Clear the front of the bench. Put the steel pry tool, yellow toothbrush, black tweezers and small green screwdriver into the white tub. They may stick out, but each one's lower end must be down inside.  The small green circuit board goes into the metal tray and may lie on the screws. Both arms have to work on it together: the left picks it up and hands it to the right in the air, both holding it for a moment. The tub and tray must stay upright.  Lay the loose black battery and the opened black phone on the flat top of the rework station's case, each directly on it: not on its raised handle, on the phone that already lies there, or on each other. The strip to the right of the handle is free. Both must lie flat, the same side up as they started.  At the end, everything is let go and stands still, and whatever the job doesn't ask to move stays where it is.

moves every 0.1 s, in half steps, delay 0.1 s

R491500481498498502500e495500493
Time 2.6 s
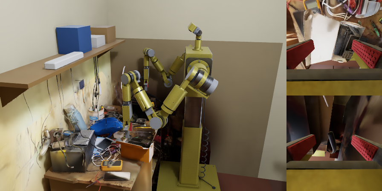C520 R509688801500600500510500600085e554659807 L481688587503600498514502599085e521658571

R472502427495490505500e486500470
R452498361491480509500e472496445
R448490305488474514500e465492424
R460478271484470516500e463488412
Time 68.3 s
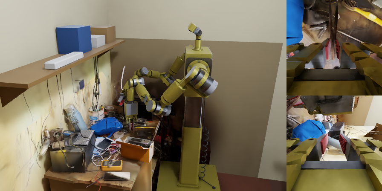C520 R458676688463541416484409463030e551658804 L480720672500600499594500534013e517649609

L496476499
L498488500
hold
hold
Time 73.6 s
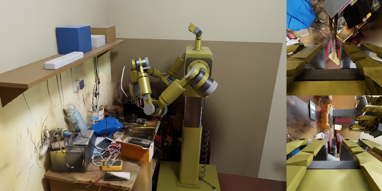C520 R482669678487541410495409460011e551658802 L494671669508592538574469560013e514649598

hold
hold
hold
R500502500500500500495
R500502500500500500495
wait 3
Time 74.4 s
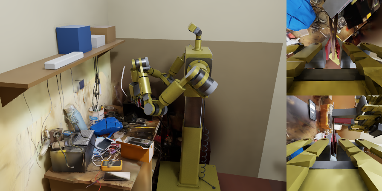C520 R482668678487541410495409460003e551658801 L494671669508592538574469560013e514649598

hold
R500500500500500500496
hold
hold
R500500500500500500506
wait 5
L500500500500500500514
L500500500500500500513
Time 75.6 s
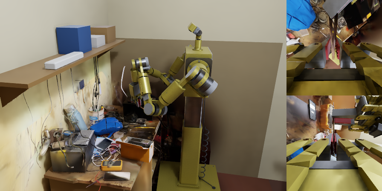C520 R482668678487541410495409460002e551658801 L494671669508592538574469560014e514649598

L500500500500500500510
hold
hold
hold
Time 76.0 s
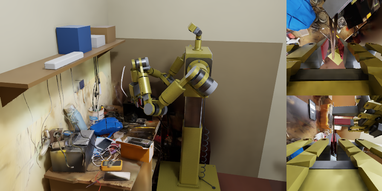C520 R482668678487541410495409460002e551658801 L494671669508592538574469560024e514649598

hold
L499492496
L499484494
L497484494
L497486494e480480475
L499486496e477478469
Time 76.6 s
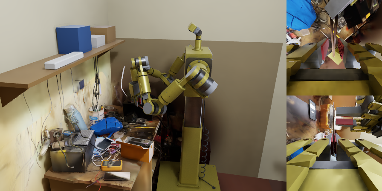C520 R482668678487541410495409460002e551658802 L494669668508592538574469560024e512648598

L497490492
R501490506 L497484492
R502482512 L497476490
R502480514 L497474490e481474482
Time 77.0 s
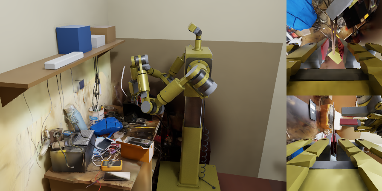C520 R482668679487541410494409460002e551658802 L494666666508592537574469560024e509644594

R502480514 L497474490e481472478
R501488508 L497486490
R498496502 L497496496
hold
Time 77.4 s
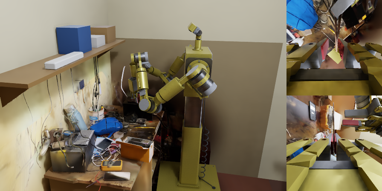C520 R483665681487541410494409460002e550657804 L493662665508592538574469560024e507640592

hold
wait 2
R483504506505502505500e496496501
R441512525515504520500e482480499
R390516548530508538500e465462499
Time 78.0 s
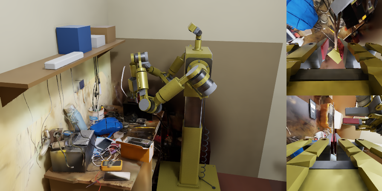C520 R479665683484543411498410457002e549655804 L493661665508592538574469560024e507640592

R349508572543512548500e453444497
R329486591548512556500e449434495
R327462603551512557500e451430497
R349448602547512550500e459432496
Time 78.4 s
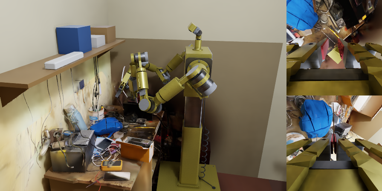C520 R451667697461557428521429433002e541646803 L493661665508592538574469560024e507640592

R379440586540510541500e467442495
R431458552525506523500e481464495
R474482518509502509500e492486497
R496496501
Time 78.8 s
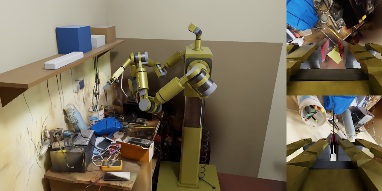C520 R425656715439560449532460414002e534634802 L493661665508592538574469560024e507640592

hold
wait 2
R489502506503502504500e499500496
R460508516509508509500e496502486
R435514525514512516500e494502473
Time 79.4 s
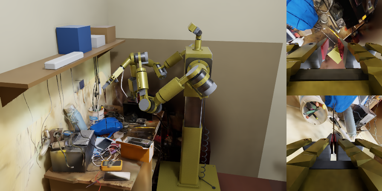C520 R422656717436560451532463413002e534634801 L493661665508592538574469560024e507640592

R429512524517512522500e496506468
R440506521519510520500e496504470
R463504511512506512500e497500478
R488502502e499500492
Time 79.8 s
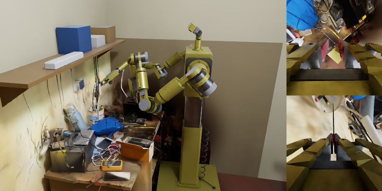C520 R409657722425556464529478407002e533635796 L493661665508592538574469560024e507640592

hold
hold
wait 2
R499512496
R499522494
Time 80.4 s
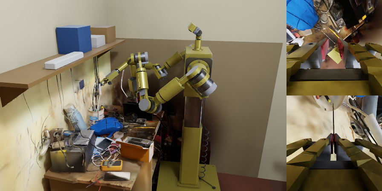C520 R408658722424555465529480406002e533635795 L493661665508592538574469560024e507640592

R501528492
R501528492
R501526492
R499528492
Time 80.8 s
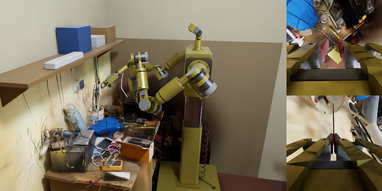C520 R407663720424555465529480406002e534638794 L493661665508592538574469560024e507640592

R499528494
R501528494
R501528494
R501528494
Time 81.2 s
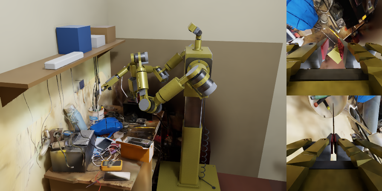C520 R407669719424555465529480406002e535640793 L493661665508592538574469560024e507640592

R501528494
R501524494
R501522494
R499526494
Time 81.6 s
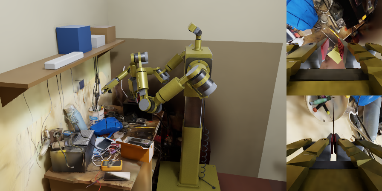C520 R407674717424555465529480406002e536643791 L493661665508592538574469560024e507640592

R499528494
R501528494
R501528496
R501528494
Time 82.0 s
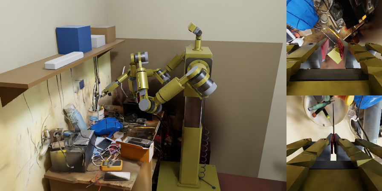C520 R407680716424555465529480406002e537645789 L493661665508592538574469560024e507640592

R501526494
R501526494
R499526494
R499528494
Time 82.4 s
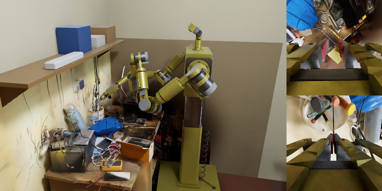C520 R407686715424555465529480406002e538647788 L493661665508592538574469560024e507640592

R501528494
R501528494
R501528494
R502518498
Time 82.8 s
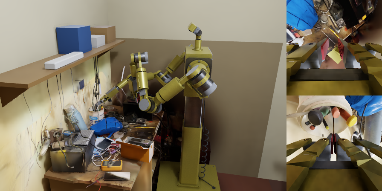C520 R407692714424555465529480406002e539648786 L493661665508592538574469560024e507640592

R500512498
R499512496
R501514496
R500514498
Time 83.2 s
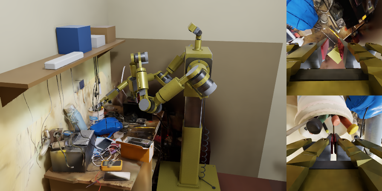C520 R407695713424555465529480406002e540649784 L493661665508592538574469560024e507640592

R500506500500500500514
R502500500500500500513
R504496501500500500510
R507494503
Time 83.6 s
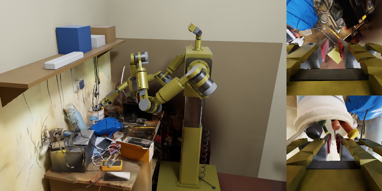C520 R408696713424555465529480406013e540650784 L493661665508592538574469560024e507640592

R511486507
R513480506
R513478506
R511478507
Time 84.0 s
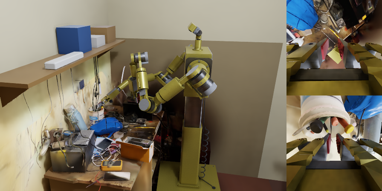C520 R410693714424555465529480406014e541651787 L493661665508592538574469560024e507640592

R511478507500500500517
R513478506500500500517
R513476506500500500512
R513476504
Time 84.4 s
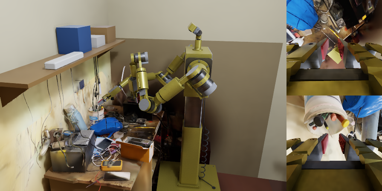C520 R413688715424555465529480406029e541651790 L493661665508592538574469560024e507640592

R507484503
R502496502
Re505506491
Re503506490
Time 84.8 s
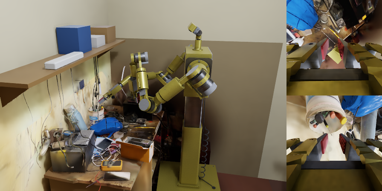C520 R414685716424555465529480406030e542651791 L493661665508592538574469560024e507640592

hold
hold
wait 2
L499512508497494496500e503504506
L497550525490478487500e508514517
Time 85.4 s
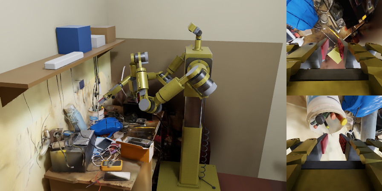C520 R414686716424555465528480406030e542652790 L493661665508592538574469560024e507640592

L500600542481460478500e518526530
L503642550473448478500e528536538
L506670546466444485500e535540546
L511684537462444491500e542540551
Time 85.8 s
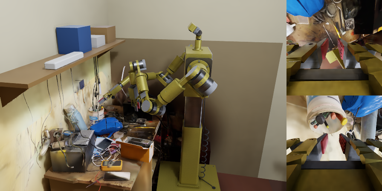C520 R414686716424555465528480406030e542652790 L492686673510596525544473586024e511646599

L513676522464448501500e541538549
L514652512469458508500e540532543
L510614503477472509500e533524534
L508566501487484508500e521514521
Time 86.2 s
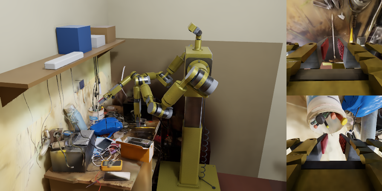C520 R414686716424555465528480406030e542652790 L493720678502600503509497600024e519653608

L506524499494496503500e507504507
L502504500
hold
hold
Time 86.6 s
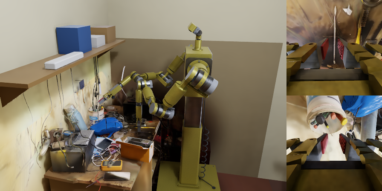C520 R414686716424555465528480406030e542652790 L494726678500600499504501600024e521654610

hold
L500504500500500500495
L500506502500500500495
L502506502500500500495
L502504500500500500494e515512506
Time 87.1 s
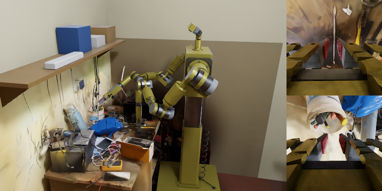C520 R414686716424555465528480406030e542652790 L494727678500600499504501600020e522655610

L500504500500500500494e515512508
L502506502
L502504500
L500504500
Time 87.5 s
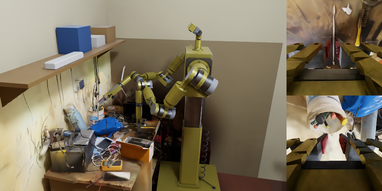C520 R414686716424555465528480406030e542652790 L494727678500600499504501600014e523656611

L500506500
L502504500
L502504500
L500504500e511508505
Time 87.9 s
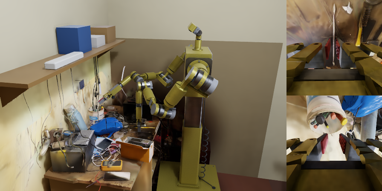C520 R414686716424555465528480406030e542652790 L494728678500600499504501600014e524656611

L500504500e511508507
L502506502
L500506500
hold
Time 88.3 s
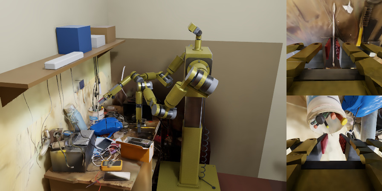C520 R414686716424555465528480406030e542652790 L494729678500600499504501600014e525657612

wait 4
L502504500
L502508502
L502506502
L500504500
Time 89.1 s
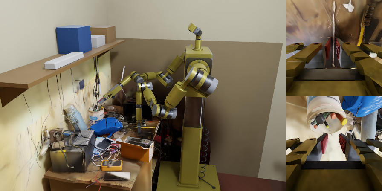C520 R414686716424555465528480406030e542652790 L494730678500600499504501600014e525658612

L500502500500500500495
L500500500500500500495
L500500500500500500495
L500500500500500500495
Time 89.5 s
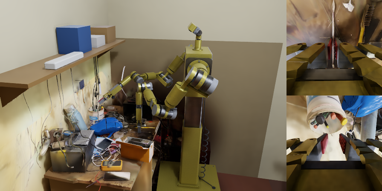C520 R414686716424555465528480406030e542652790 L494731679500600499504501600007e525658612

L500500500500500500495
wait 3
L500494500500500500506
L500488500
L500480500
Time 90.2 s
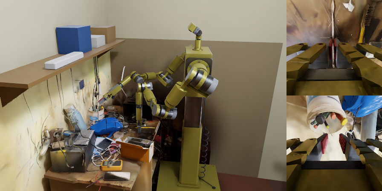C520 R414686716424555465528480406030e542652790 L494730678500600499504501600004e525658612

L500474500
L500476502
L500488502
L500498500
